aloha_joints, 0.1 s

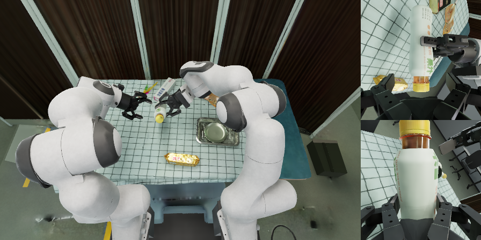R joints 6 31 12 -110 63 112 130, 501 107 156, -33 82 -47, 48 57 67, 54. L joints 6 -5 4 -140 -54 115 -31, 456 173 238, 5 -74 -67, 48 -57 67, 85. Camera -154 18 1123, 52 -1 -85, -3 -100 -1
[0.111, -0.084, 0.069, -2.447, -0.945, 2.009, -0.548, 1.00, 0.113, 0.541, 0.209, -1.921, 1.101, 1.962, 2.264, 0.63]

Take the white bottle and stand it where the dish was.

[0.111, -0.084, 0.069, -2.447, -0.945, 2.009, -0.548, 1.00, 0.114, 0.551, 0.208, -1.907, 1.098, 1.959, 2.265, 0.17]
